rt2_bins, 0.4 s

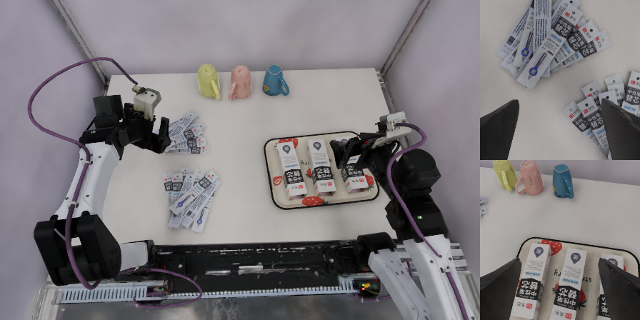R 256 -240 281, 94 30 -16, 29 -95 -8, 83. L 351 284 179, 64 -35 -69, -46 -89 2, 83. Camera -115 39 907, 46 0 -89, -3 -100 -1

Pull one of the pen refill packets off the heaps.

0 128 128 128 128 128 128 0 163 122 114 139 145 81 0
